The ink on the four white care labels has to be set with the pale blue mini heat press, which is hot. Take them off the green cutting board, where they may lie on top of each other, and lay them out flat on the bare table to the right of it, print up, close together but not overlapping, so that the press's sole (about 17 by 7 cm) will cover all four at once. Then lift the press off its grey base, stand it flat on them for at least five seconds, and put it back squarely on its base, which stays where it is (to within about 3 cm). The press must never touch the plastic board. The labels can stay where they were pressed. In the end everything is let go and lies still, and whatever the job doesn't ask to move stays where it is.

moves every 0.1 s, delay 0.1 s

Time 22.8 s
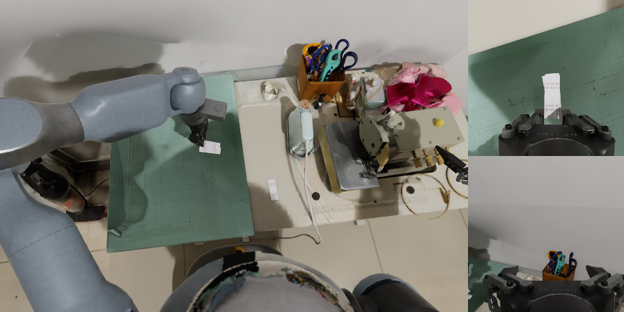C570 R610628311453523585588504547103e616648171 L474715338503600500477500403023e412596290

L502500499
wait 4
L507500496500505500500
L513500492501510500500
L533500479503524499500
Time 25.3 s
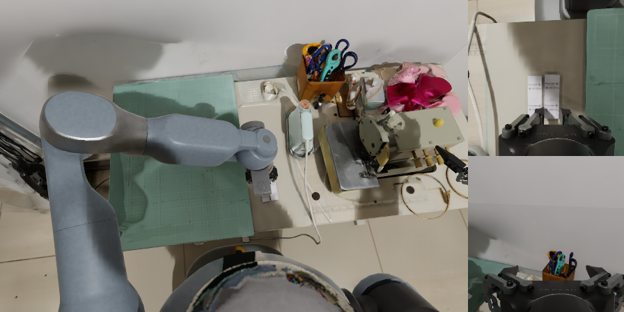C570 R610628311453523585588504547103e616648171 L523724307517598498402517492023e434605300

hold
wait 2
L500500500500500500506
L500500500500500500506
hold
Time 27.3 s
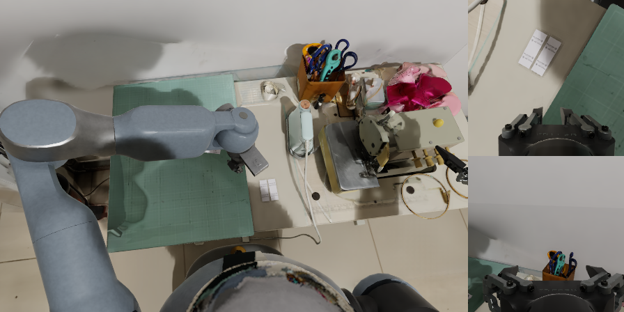C570 R610628311453523585588504547103e616648171 L503715321509599505427510432028e419606295

L456501531496457502500
L457501532496457501500
L462506529496462501500
L462508531498469503500
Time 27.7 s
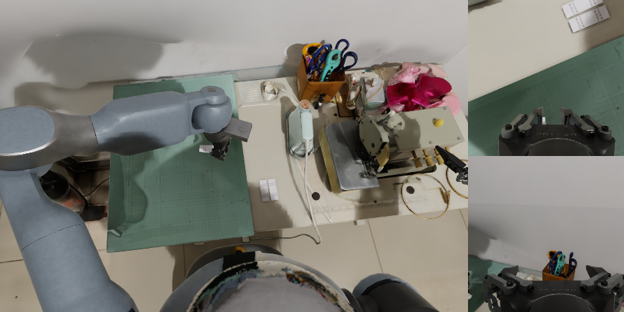C570 R610628311453523585588504547103e616648171 L488717331506600500480502402028e414603292

L475505522500482502500
L486503512501492502500e512482501
L498500503e510487501
L498499503
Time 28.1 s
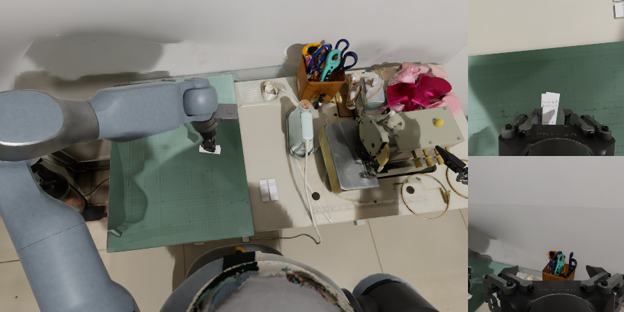C570 R610628311453523585588504547103e616648171 L482719336503600501497501400028e419594293

L500499501
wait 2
L500503502499501500500
L500507502498503500500
L499508503e514493504
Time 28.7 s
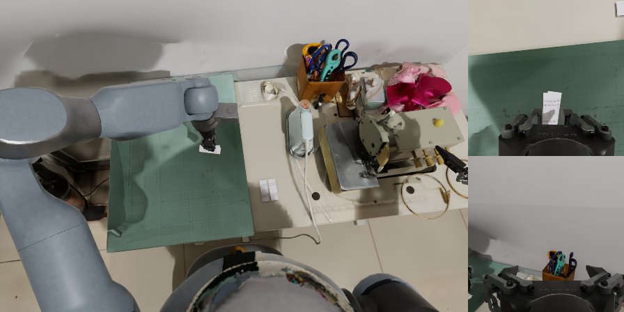C570 R610628311453523585588504547103e616648171 L482720337503600500495500400028e421592293

L499507501e514490503
L499504502
L500504501
L501504500
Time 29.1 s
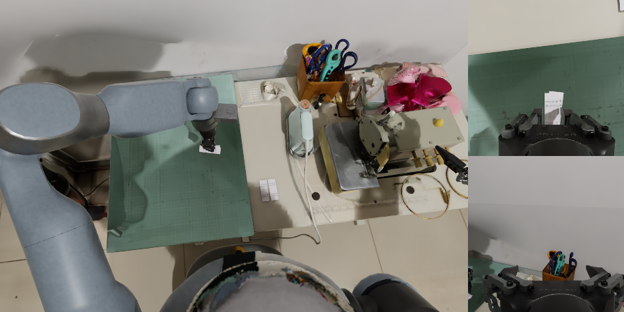C570 R610628311453523585588504547103e616648171 L481722337503600500494500400028e425591294

L501504499e510493501
L501503499e510492501
hold
hold
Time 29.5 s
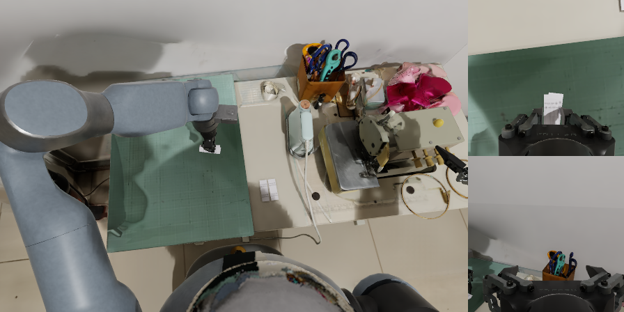C570 R610628311453523585588504547103e616648171 L481723337503600499494499400028e427590295

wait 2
L500500500500500500493
L500500500500500500493
L500500500500500500495
hold
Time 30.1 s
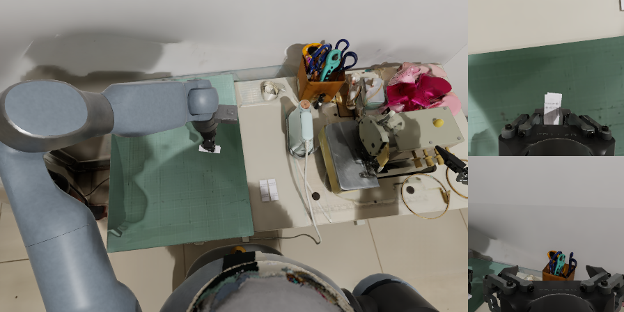C570 R610628311453523585588504547103e616648171 L481723337503600499494499400023e427589294

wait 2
L500494500
L500489500
L501481500
L501477499
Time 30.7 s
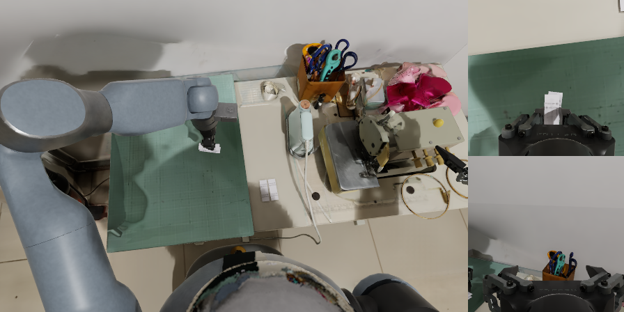C570 R610628311453523585588504547103e616648171 L481719337503600499494499400023e427587294

L501484500e504484494
L500495499e504491497
L499501498
hold
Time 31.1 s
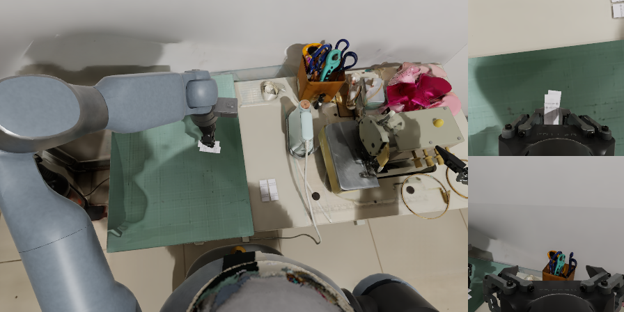C570 R610628311453523585588504547103e616648171 L481715338503600500495500400023e428583292

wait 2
L504500497501503500500
L508500496501507500500
L525500490502520499500
L538499485504531499500
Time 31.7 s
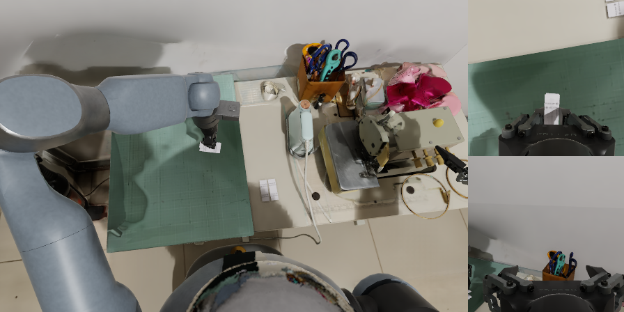C570 R610628311453523585588504547103e616648171 L485716337504600502481502402023e432582293

L548499479504538499500
L551499478504541498500
L552499478503542497500e510512508
L552499478503542497500e504520510
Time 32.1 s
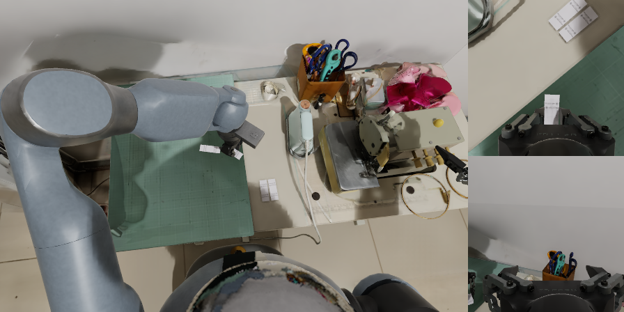C570 R610628311453523585588504547103e616648171 L505715329508600505429509430023e441580295

L554501476502540495500
L553501476502540495500
L541507482501532496500e510525511
L531513489500524497500e501536513
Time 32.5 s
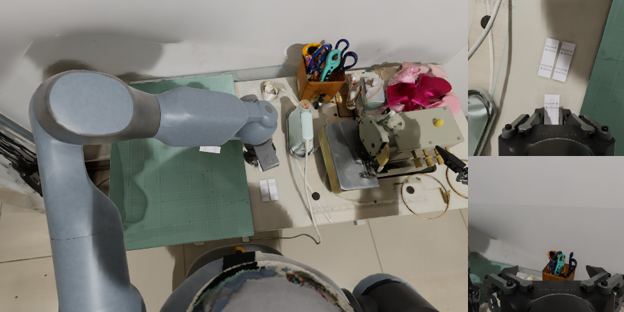C570 R610628311453523585588504547103e616648171 L525716320515599501403515479023e446587298

L517519494499511498500
L507520499500503499500
L501514501e490527505
L499507501e484529504
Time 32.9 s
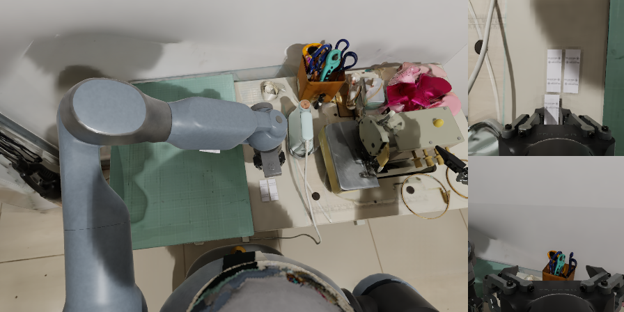C570 R610628311453523585588504547103e616648171 L528723319516599499402516490023e446597301

L502502501
L502500501
hold
hold
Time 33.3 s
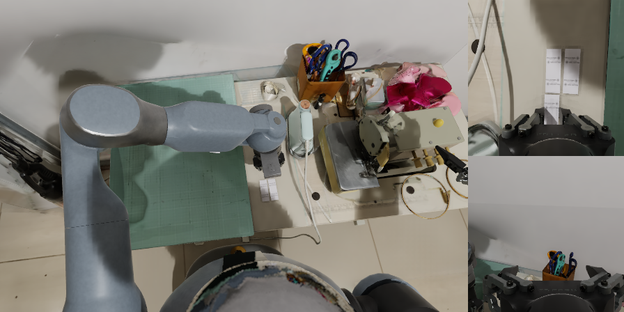C570 R610628311453523585588504547103e616648171 L529724319517598499402517489023e443602302

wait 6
L500500500500500500506
L500500500500500500506
L500500500500500500505
hold
hold
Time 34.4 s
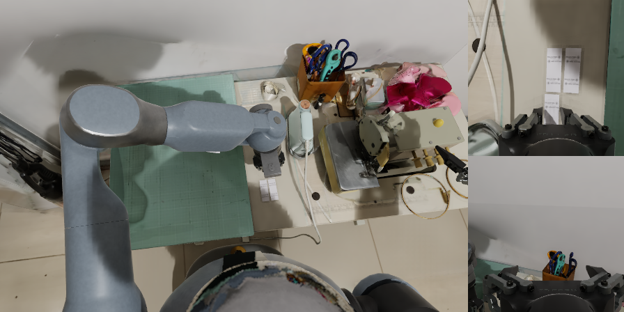C570 R610628311453523585588504547103e616648171 L529723319517598499402517489028e443602302

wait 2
L499496500
L499491500
L497481501500498500507e485505498
L495474501500496500507e480505497
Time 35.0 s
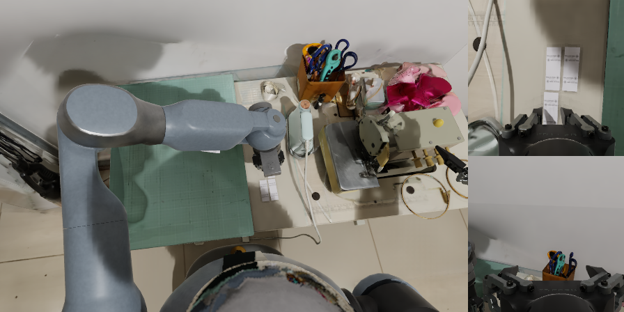C570 R610628311453523585588504547103e616648171 L528720320516599499402516488030e440602301

L477483507499482501505
L459493512498469503500
L442498518497460505500
L438499519497457505500e459510486
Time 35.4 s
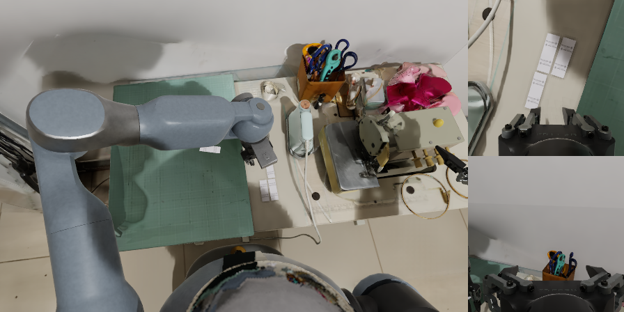C570 R610628311453523585588504547103e616648171 L513715325512599503415512449034e428603298

L436501521496456504500e459512484
L440503518495455502500
L443506520496459502500
L448510520496463501500
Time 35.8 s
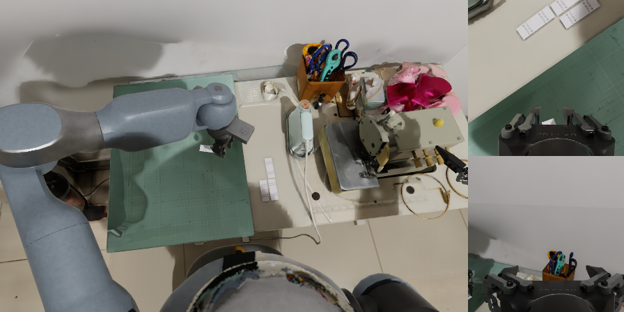C570 R610628311453523585588504547103e616648171 L487716333505600503462504408034e414606293

L468508513497477501500
L486504507499489500500e500492499
L498501501500497499500e504489501
L497499502
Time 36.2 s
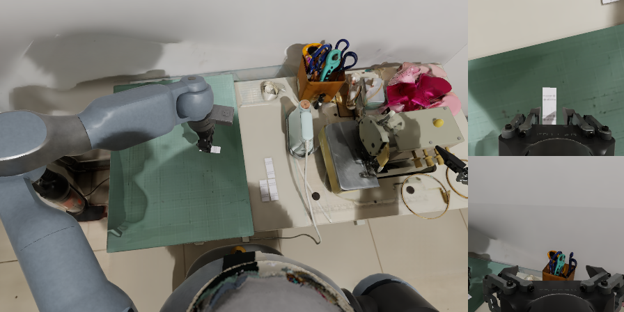C570 R610628311453523585588504547103e616648171 L478719337504600501484501401034e409608290

hold
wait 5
L501506500
L501511500500499501500
L500513499
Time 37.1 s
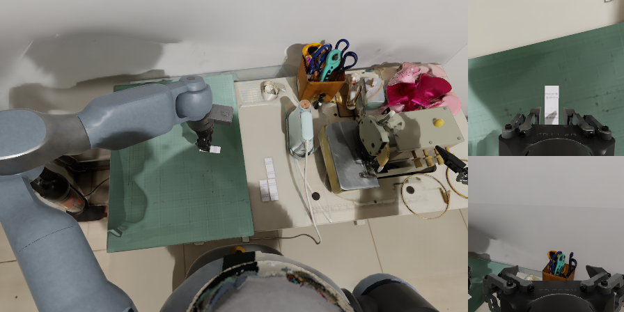C570 R610628311453523585588504547103e616648171 L479720337504600501484502401034e410606291

L500512500e509493504
L499509501e510488504
L497504502
L497503501
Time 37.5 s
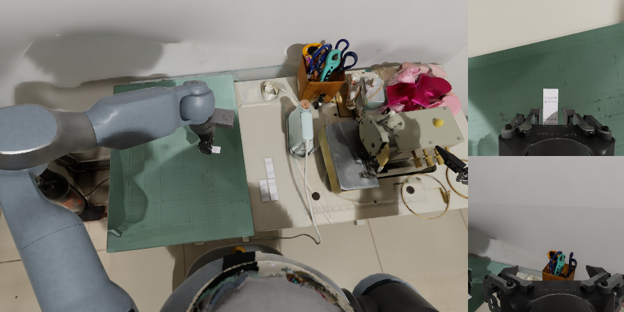C570 R610628311453523585588504547103e616648171 L479723336504600501484501401035e412605292

L497503501
L497503501
L497503501
L497503501
L497503501
L497503501
L497503501
L497502501
L497501501499500500500
L497501501499500500486
L497501501499500501486e506493502
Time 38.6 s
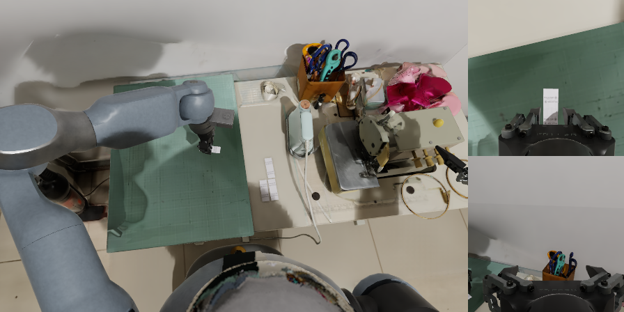C570 R610628311453523585588504547103e616648171 L479723336504600500484500401032e413605292

L498502501500500501490e506493502
L498501502
hold
hold
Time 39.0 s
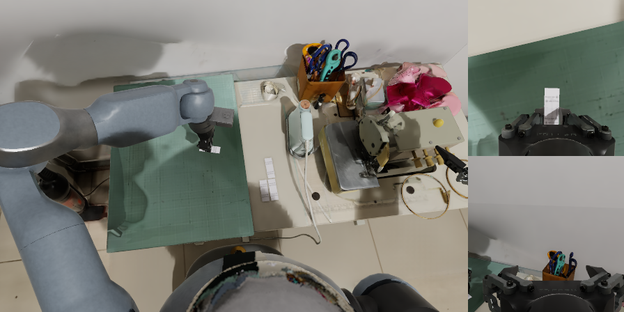C570 R610628311453523585588504547103e616648171 L479723337504600500484501401023e414603292

hold
L499496499
L499490499
L501481500
L502475501e507470496
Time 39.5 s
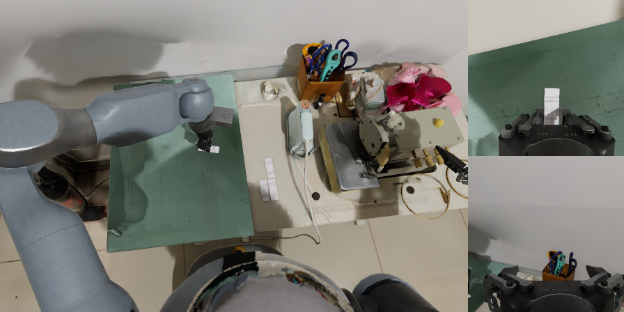C570 R610628311453523585588504547103e616648171 L478720337503600500484500401023e414600292

L503483501e508475498
L500493502
L501500498
L503499499
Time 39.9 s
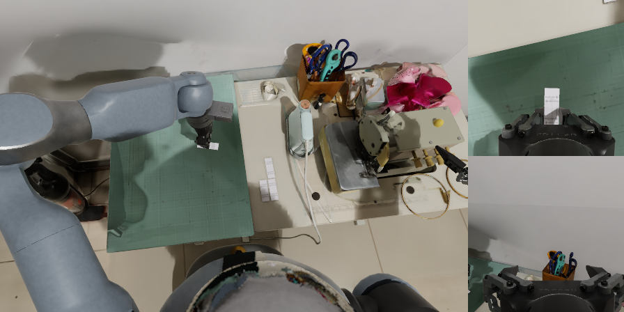C570 R610628311453523585588504547103e616648171 L478716337503600500484500401023e416595291

L503499499
L503499499
L502499499
hold
hold
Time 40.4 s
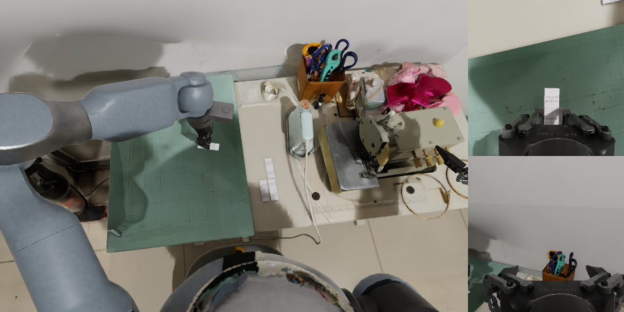C570 R610628311453523585588504547103e616648171 L479716337503600500484500401023e416594291

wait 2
L506499498501505500500
L512498496501510500500
L529498489503525499500
L542499483504538498500e526484508
L552500476504544498500e529488509
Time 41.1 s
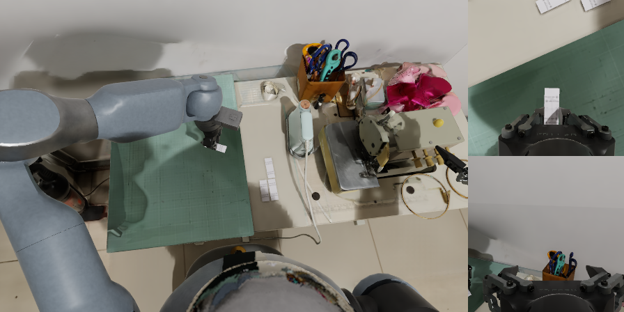C570 R610628311453523585588504547103e616648171 L490715333506600502452505413023e422592293

L551500477505545498500
L554500476504546496500
L554500477503546495500
L545506482502539496500e514522511
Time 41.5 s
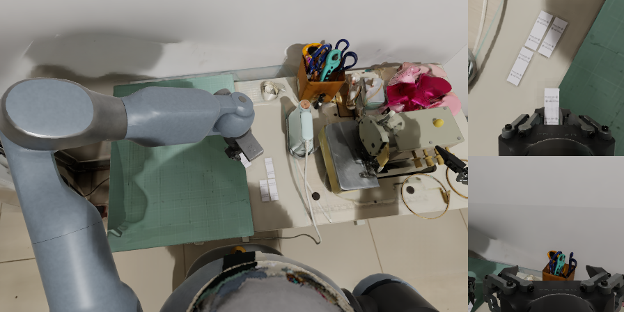C570 R610628311453523585588504547103e616648171 L512715324514599502408514463023e433591297

L537512486501532496500e509533512
L521520491499516497500
L509521498500504499500
L500515501e494524503
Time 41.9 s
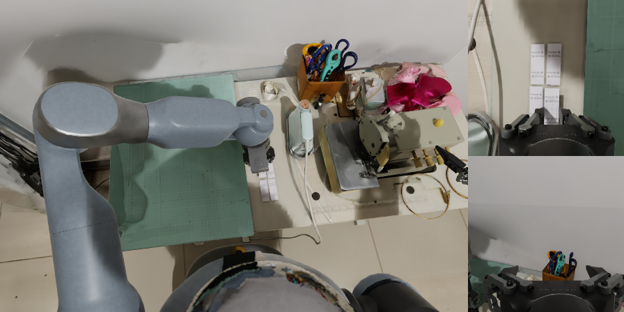C570 R610628311453523585588504547103e616648171 L522721321518598498402518491023e436599300

L498508501e489524502
L500502501
hold
L499501502
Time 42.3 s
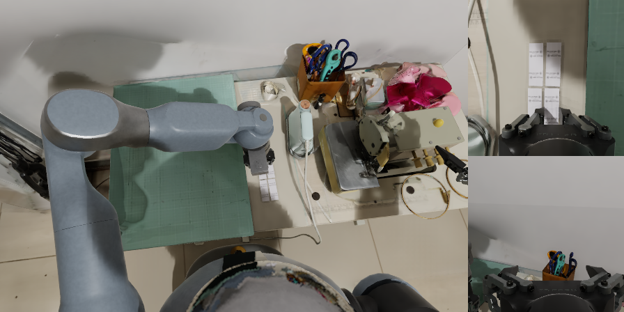C570 R610628311453523585588504547103e616648171 L522723320518598498402517491023e435604301

L498501502
L499501502
hold
hold
hold
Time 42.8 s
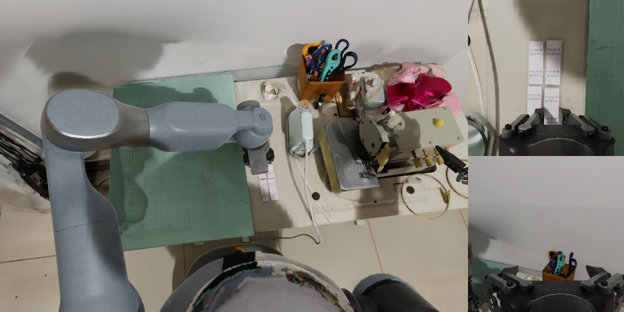C570 R610628311453523585588504547103e616648171 L522723321517598499402517491023e435605301

hold
L500500500500500500506
L500500500500500500506
L500500500500500500505
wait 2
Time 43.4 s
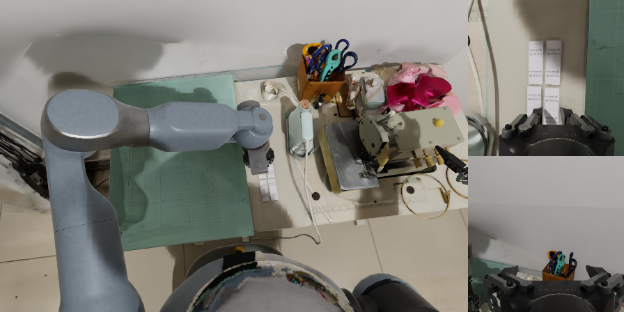C570 R610628311453523585588504547103e616648171 L522723321517598499402517491028e435605301

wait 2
L500496500
L500492500
R499500501500500500466e501479491 L498475499
R497499503500500500466e502472489 L496460498e482491493
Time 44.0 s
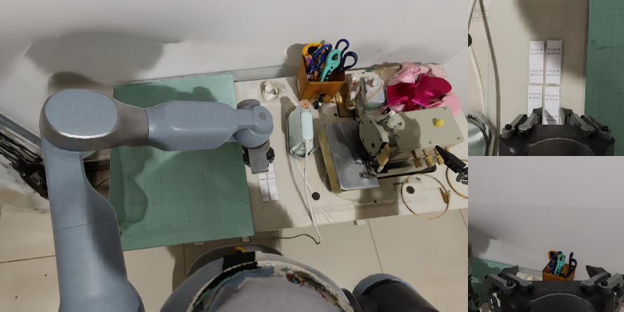C570 R610627312453522586588504547095e617647171 L521719321517599498402517490028e432603299

R490499509500500500475 L481451494498498501500e469488487
R481493516502499502493 L467450488496495501500
R466490523502498504500e515481509 L451462485495493502500
R458488529501498505500e520474512 L443475482494492503500
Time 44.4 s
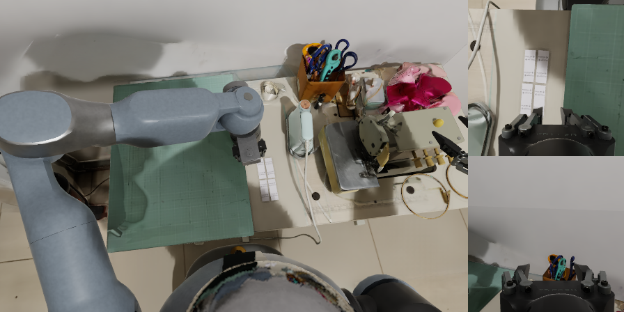C570 R604624318453519586588506547069e620641172 L508701318515599495403514482028e419597293

R447493530498498505500 L437491479493492503500
R442493529497499507500 L438497479493492502500
R439499525494500507500e526476529 L438501478492491502500
R439505522491501507500e527466533 L439500479492490502500
